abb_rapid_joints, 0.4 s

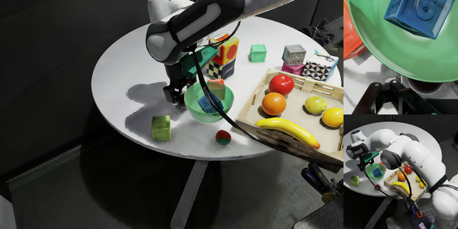R joints 27 66 -8 -62 7 119 -6, 665 269 23, -14 -9 -99, -46 89 -1, 72. Camera 137 531 561, 65 -26 -71, -44 -90 -8
MoveAbsJ [27.5,65.6,-8.1,-61.6,6.7,118.6,-6.1], vmax, fine, tool0;
g_MoveTo 71.8;

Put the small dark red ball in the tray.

MoveAbsJ [26.8,65.0,-7.4,-62.8,7.2,120.2,-6.9], vmax, fine, tool0;
g_MoveTo 71.7;
